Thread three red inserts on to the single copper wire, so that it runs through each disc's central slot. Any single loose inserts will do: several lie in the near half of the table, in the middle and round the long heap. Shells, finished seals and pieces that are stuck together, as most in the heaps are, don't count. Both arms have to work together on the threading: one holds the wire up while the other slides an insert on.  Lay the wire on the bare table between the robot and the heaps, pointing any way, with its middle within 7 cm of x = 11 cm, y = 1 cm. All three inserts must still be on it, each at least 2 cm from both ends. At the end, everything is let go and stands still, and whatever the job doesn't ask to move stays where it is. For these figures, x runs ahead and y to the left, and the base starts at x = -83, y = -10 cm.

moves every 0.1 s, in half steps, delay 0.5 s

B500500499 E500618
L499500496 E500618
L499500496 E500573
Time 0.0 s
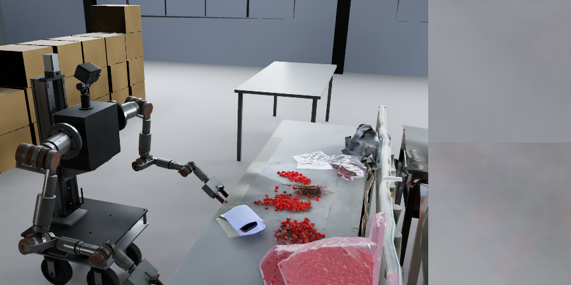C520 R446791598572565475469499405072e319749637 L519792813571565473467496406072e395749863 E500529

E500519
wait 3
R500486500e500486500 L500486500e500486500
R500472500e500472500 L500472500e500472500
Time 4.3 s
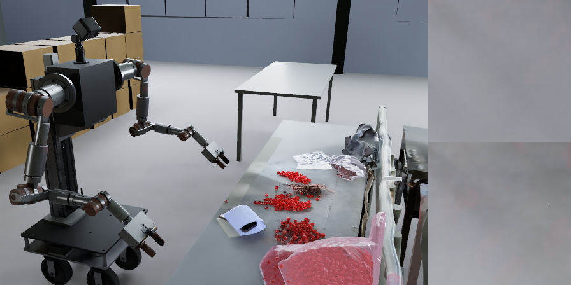C520 R446733598572564475469499405072e319692637 L519735813571565473467497406072e395691863 E500550

Re500498500 Le500498500
Re500498500 Le500498500
hold
hold
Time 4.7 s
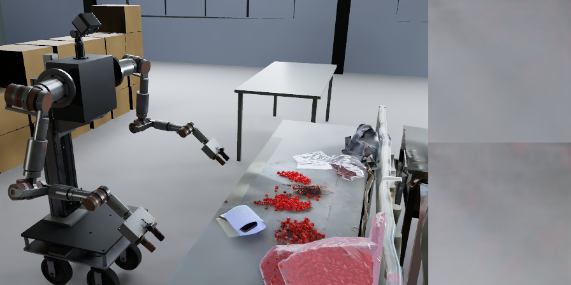C520 R446728598572564475469499405072e319687637 L519730813571565473467497406072e395687863 E500550

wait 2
R499488511499492503500 L488488485501500502500
R501478521497486503500 L475476470501502504500
R500458538494470506500 L452450440504504507500
R498444556492456509500 L433430415506506511500
R499432559491452510500 L425418399504508511500
R498432562489452512500 L423414399506508511500
R500426561489450510500 L419412394505506513500e530496435
R500428563491450510500 L422412389504506511500e546490438
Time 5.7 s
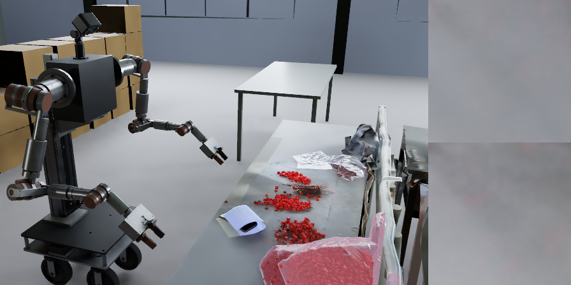C520 R447723604573567484481496402072e319685630 L512725807568569474466498406072e394687857 E500550

R500428561491450510500 L423412393506510511500
R502426561491450510500 L421412394506508511500
R502428563491452510500 L424410395506508511500e549466401
R503424564491452510500 L421410394505508513500e558456404
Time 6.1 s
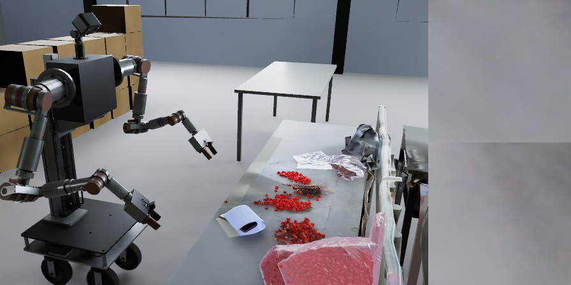C520 R445712616569572503515490402072e320680614 L497710788560576474462498407072e394687843 E500550

R503424564491450510500 L426410394506508511500
R505424564491450510500 L423410393506508511500
R503424564492450509500 L419408394504508511500e598422422
R503424564492450507500 L425408399505508509500e613404429
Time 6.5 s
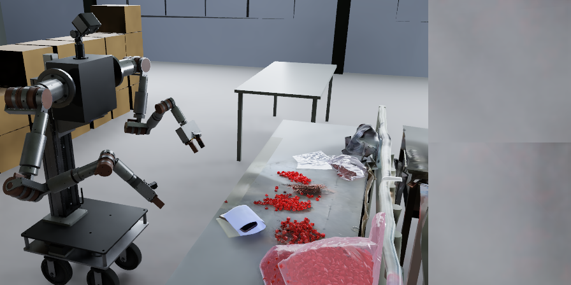C520 R444697631557579524552488416072e334671600 L480692766551583476458500409072e401682824 E500550

R504426566491450510500 L435422410507508508500
R504424566492450509500 L440434419506508506500
R504424566492452509500 L460468446503504503500e553430469
R501428565492454509500 L482500472503502501500e530470494
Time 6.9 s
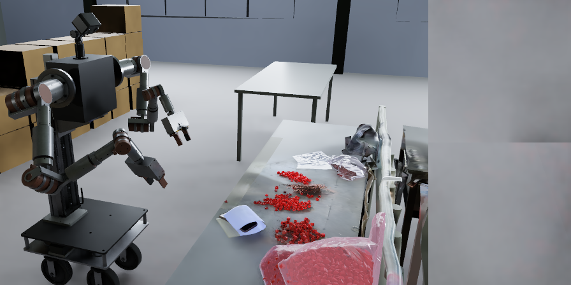C520 R443683645538585536581489443072e354660596 L462674744540589478454499411072e413670803 E500550

R503438556494460506500 L494518489
R503450546494468506500 L501524497
R502466529497480503500 L501518502
R502478518498488501500 L499510503e531490515
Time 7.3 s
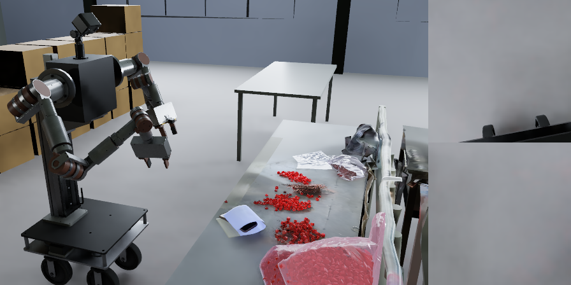C520 R442668659515590541597494479072e376649601 L447660725533592480449499414072e431652790 E500550

R501490508e509480497 L500504500e532486512
R501496502e501488491 L504500501
hold
hold
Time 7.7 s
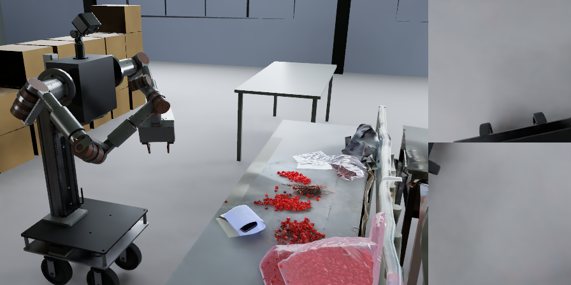C520 R442657669498592538600499506072e391638611 L445663723532593480448499414072e435649790 E500550

hold
B505501500
B510502500
B514504500
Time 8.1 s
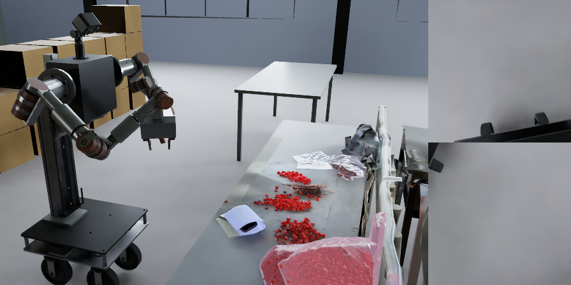C520 R442655672496593538599500511072e394634612 L446665723532593481449500414072e438648793 E500550

B517505500
B518506500
B518506500
B519506500
B519506500
B519506500
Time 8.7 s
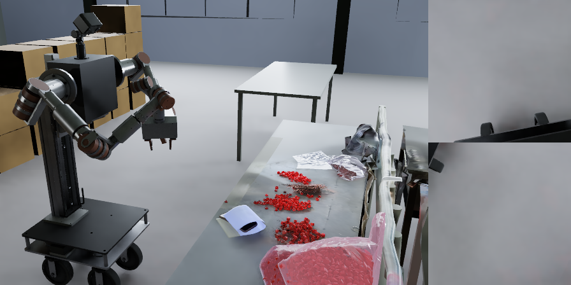C520 R444655671496593538599500511072e396634611 L448665723532593481449500414072e440648792 E500550

B518506500
B518506500
B518506500
B518506500
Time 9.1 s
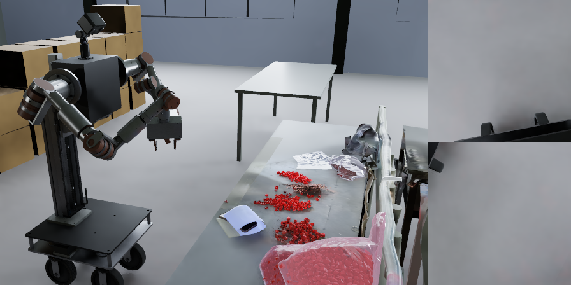C520 R449655671496593538599500511072e401634611 L453665723532593481449500414072e445648792 E500550

B518506500
B518506500
B518506500
B518506500
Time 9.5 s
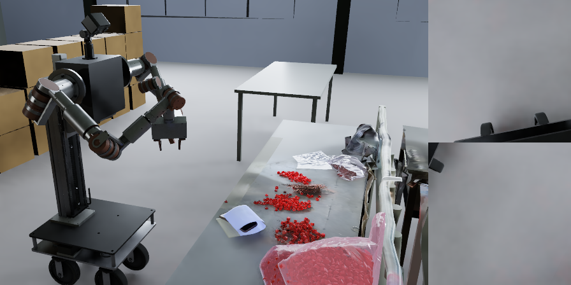C520 R454655671496593538599500511072e406634611 L458665723532593481449500414072e450648792 E500550

B518506500
B518506500
B519506500
B519506500
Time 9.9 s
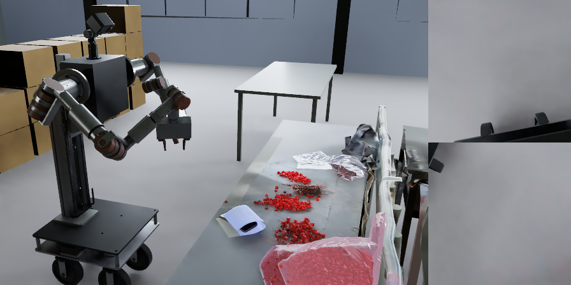C520 R459655670496593538599500511072e411634611 L463665722532593481449500414072e455648791 E500550

B519506500
B518506500
B518506500
B518506500
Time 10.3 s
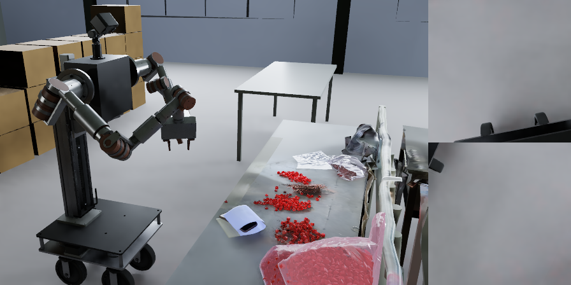C520 R464655670496593538599500511072e415634610 L467665722532593481449500414072e460648791 E500550

B518506500
B518506500
B518506500
B518506500
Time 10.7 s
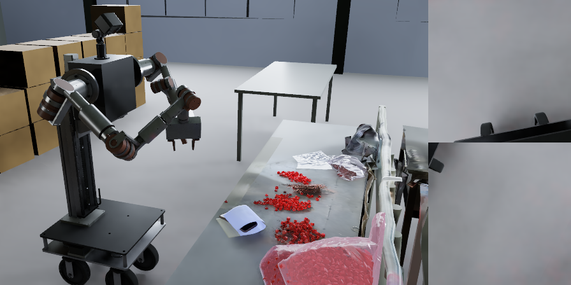C520 R469655670496593538599500511072e420634610 L472665722532593481449500414072e465648791 E500550

B518506500
B518506500
B518506500
B518506500
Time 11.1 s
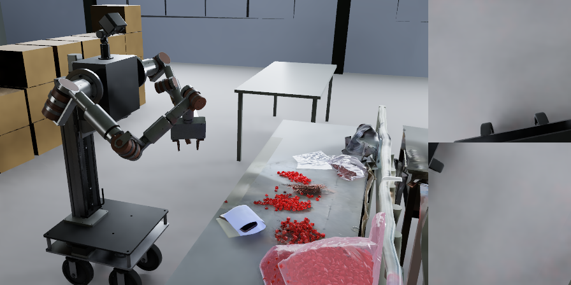C520 R473655670496593538599500511072e425634610 L477665721532593481449500414072e469648791 E500550

B519506500
B519506500
B519506500
B518506500
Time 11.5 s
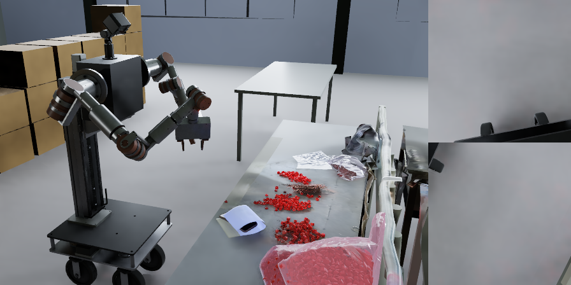C520 R478655669496593538599500511072e430634610 L482665721532593481449500414072e474648790 E500550

B518506500
B518506500
B518506500
B518506500
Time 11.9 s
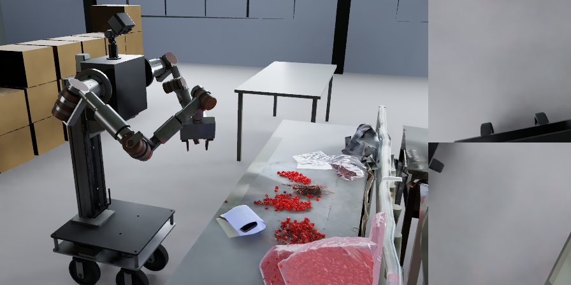C520 R483655669496593538599500511072e435634609 L487665721532593481449500414072e479648790 E500550

B518506500
B518506500
B518506500
B519506500
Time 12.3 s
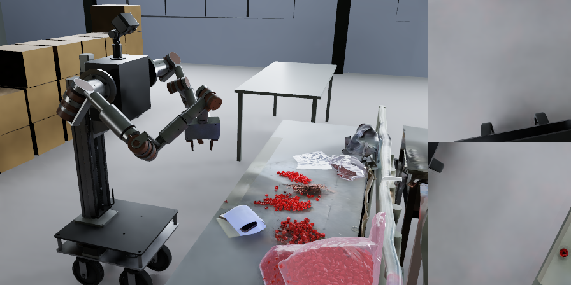C520 R488655669496593538599500511072e440634609 L492665721532593481449500414072e484648790 E500550

B519506500
B519506500
B518506500
B518506500
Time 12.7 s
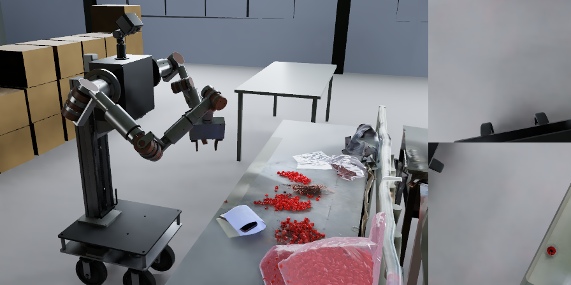C520 R494655669496593538599500511072e445634609 L497665720532593481449500414072e490648790 E500550

B518506500
B518506500
B518506500
B518506500
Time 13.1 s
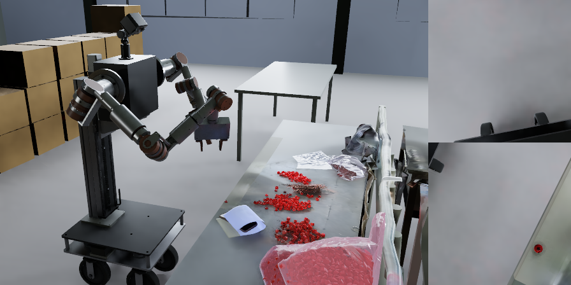C520 R499655668496593538599500511072e450634608 L502665720532593481449500414072e495648789 E500550

B518506500
B518506500
B518506500
B518506500
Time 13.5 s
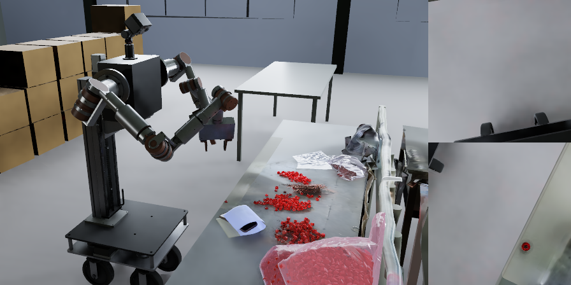C520 R503655668496593538599500511072e454634608 L506665720532593481449500414072e499648789 E500550

B519506500
B519506500
B519506500
B518506500
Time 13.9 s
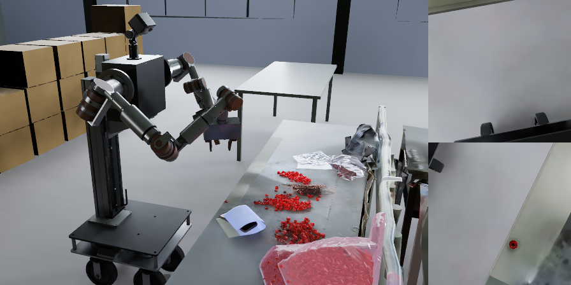C520 R508655668496593538599500511072e459634608 L511665720532593481449500414072e504648789 E500550

B518506500
B518506500
B518506500
B518506500
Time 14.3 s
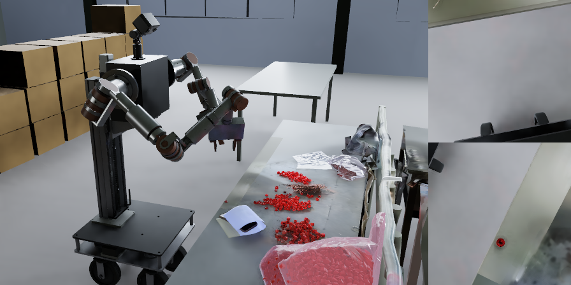C520 R513655667496593538599500511072e465634608 L517665719532593481449500414072e509648788 E500550

B518506500
B518506500
B518506500
B518506500
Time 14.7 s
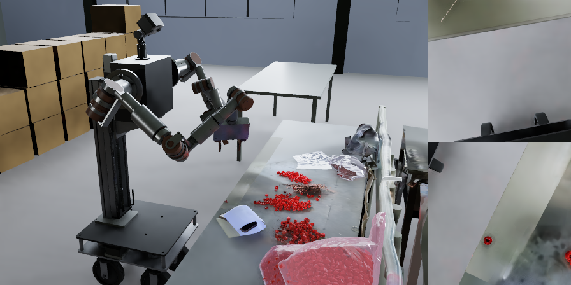C520 R517655667496593538599500511072e469634607 L521665719532593481449500414072e513648788 E500550

B518506500
B519506500
B519506500
B519506500
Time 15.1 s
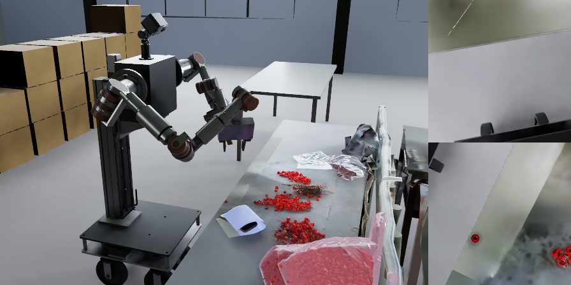C520 R522655667496593538599500511072e474634607 L526665719532593481449500414072e518648788 E500550

B518506500
B518506500
B518506500
B518506500
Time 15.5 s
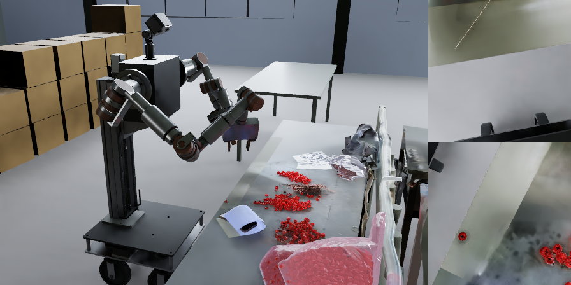C520 R528655667496593538599500511072e479634607 L531665718532593481449500414072e524648788 E500550

B518506500
B518506500
B514504500
B509503500
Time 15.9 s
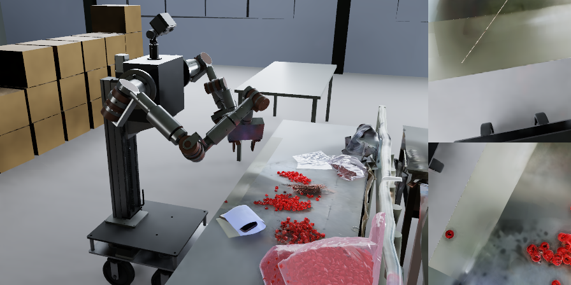C520 R532655666496593538599500511072e484634607 L536665718532593481449500414072e528648787 E500550

hold
hold
hold
hold
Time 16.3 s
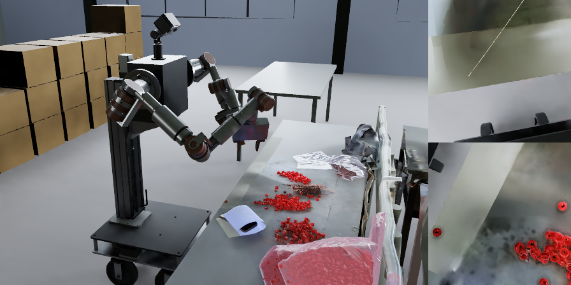C520 R537655666496593538599500511072e488634606 L541665718532593481449500414072e533648787 E500550

R507516502496508501460 L502508499503506501460
R514530504494516502460 L506516498506512504460
R528562507487530505469 L513534494510524511470
R539590510479544507484 L516552492516534516484e541484522
R542602511477548508494 L520558495518536517494e543478519
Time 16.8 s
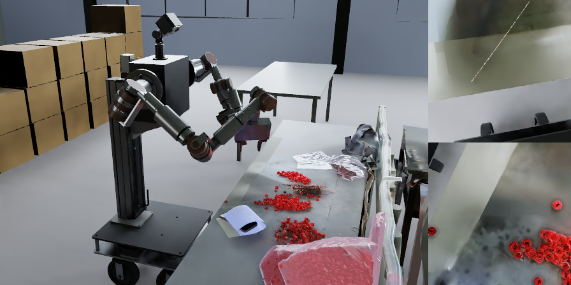C520 R538655666496593538599500511072e490635606 L542665718532593481449500414072e535648787 E500550

R544604510475550508500 L521558493518540517500
R544604512476550510500 L521558493520540514500
R546604516477548508500 L521558493520538514500
R534596514481540506500 L516556492515530514500
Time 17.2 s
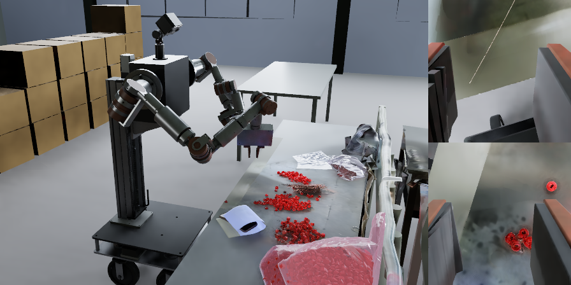C520 R544664666501595530600502491024e490637609 L543671716523596482436501423025e537647789 E500550

R525588511486530507500 L513554495512522511500
R515568506491518503500 L508548497506512506500
R504548507496506501500 L504536499503504501500
R501532502 L503524501
